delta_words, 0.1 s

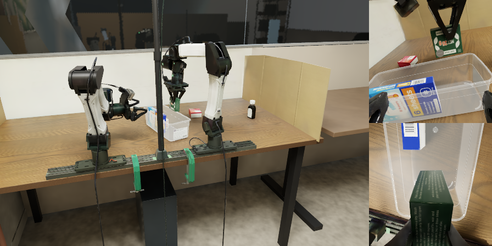R -47 385 1289, -10 99 -2, 83 10 54, 22. L -211 398 1233, 85 6 53, 51 22 -83, 85. Camera 577, 0 36 93, 100 0 0

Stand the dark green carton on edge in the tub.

R right 13 down 4 tipaway 2 cw 1 tipright 4 close 11 L right 0 open 1
